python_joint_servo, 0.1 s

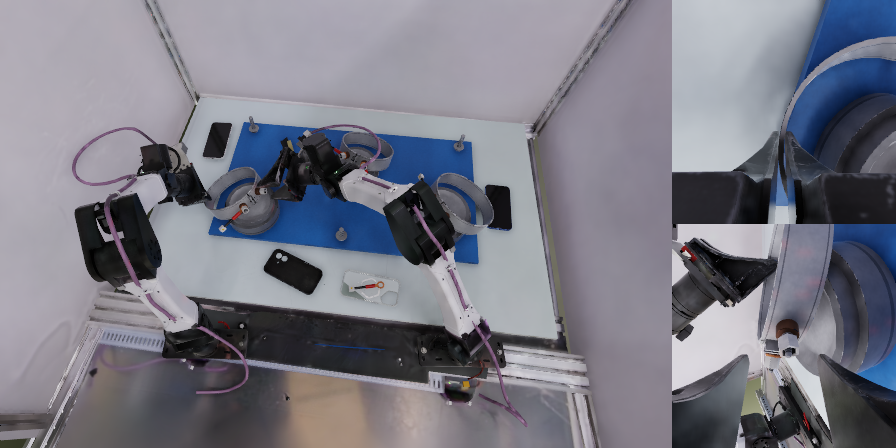R joints 39 133 100 2 -32 65, 384 177 122, 21 87 -44, 3 -45 -89, 57. L joints 16 103 63 -18 16 -6, 396 373 55, 57 -13 -81, 23 -93 30, 5. Camera -149 -25 937, 47 3 -88, 3 -100 -1
right.servo_j([0.687, 2.329, 1.754, 0.043, -0.560, 1.138])
right.gripper.move(0.057)
left.servo_j([0.282, 1.805, 1.096, -0.317, 0.276, -0.109])
left.gripper.move(0.005)

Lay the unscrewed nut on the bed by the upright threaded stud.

right.servo_j([0.689, 2.381, 1.791, 0.088, -0.581, 1.122])
right.gripper.move(0.058)
left.gripper.move(0.000)
